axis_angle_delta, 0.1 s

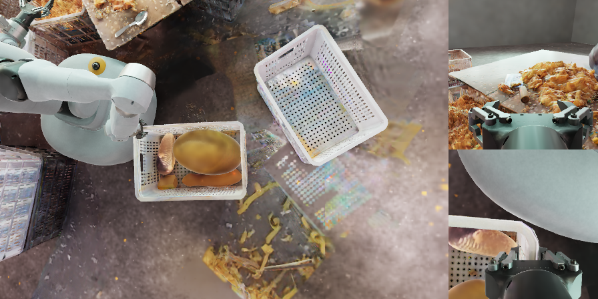R -49 -335 249, 7 10 -99, 93 36 10, 32. L 416 201 438, 95 -15 -28, -15 -99 0, 102. Camera -41 -905 1438, -1 14 -99, 26 -96 -14

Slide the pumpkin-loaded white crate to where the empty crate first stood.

right position: -1.3 -0.2 0.1; rotation: -0.21 0.98 -0.04 1.4; gripper: 3.0
